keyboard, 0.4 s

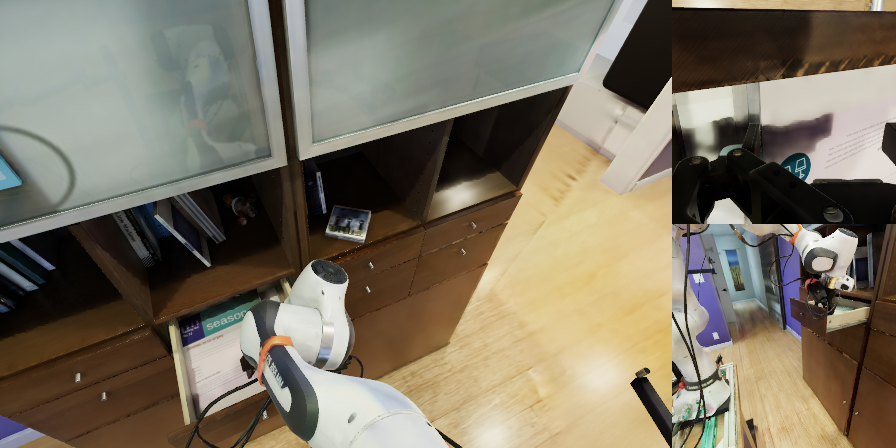R -152 842 314, -42 89 -17, -82 -45 -36, 87. Camera 1123, 0 74 67, 100 0 0

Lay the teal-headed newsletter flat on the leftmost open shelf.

> r20 s1 k5 j12 x7
